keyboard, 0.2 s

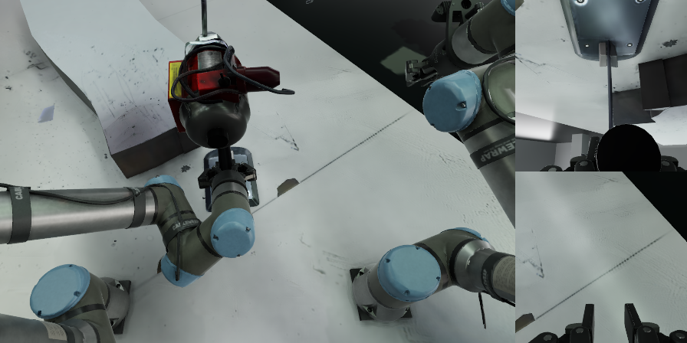R 369 496 576, -4 87 49, 100 2 5, 30. L -88 667 455, -15 54 83, -98 0 -18, 38. Camera 925, -1 84 55, 100 1 0

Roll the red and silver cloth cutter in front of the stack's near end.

R> x1 L> a7 s4 e1 x9
